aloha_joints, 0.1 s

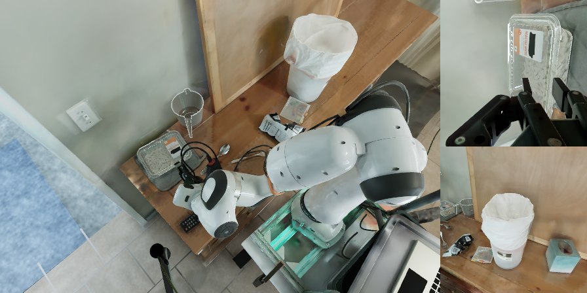R joints 14 -8 40 -149 -90 135 45, 409 318 137, 87 -12 -49, -49 4 -87, 30. Camera 9 447 1073, 36 -28 -89, -64 -76 -2
[0.242, -0.136, 0.699, -2.601, -1.567, 2.359, 0.784, 0.35]

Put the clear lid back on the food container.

[0.236, -0.148, 0.689, -2.609, -1.530, 2.382, 0.757, 0.35]
